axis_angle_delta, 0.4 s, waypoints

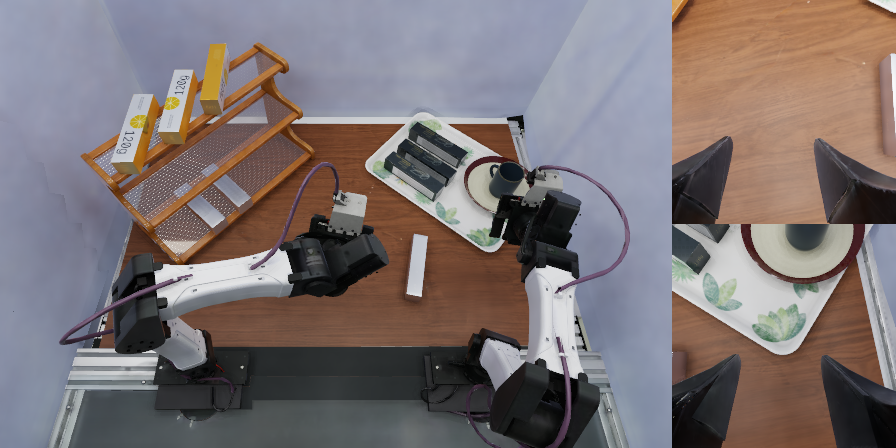R 286 -382 180, 81 -13 -57, -16 -99 0, 67. L 218 7 205, 83 -9 -55, -17 -98 -9, 66. Camera -168 16 966, 49 -1 -87, 0 -100 1

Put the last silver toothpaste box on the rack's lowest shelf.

right position: 0.0 0.0 0.0; gripper: 6.8
left position: -3.0 -15.7 -7.2; rotation: -0.75 -0.61 -0.26 7.4; gripper: 6.7
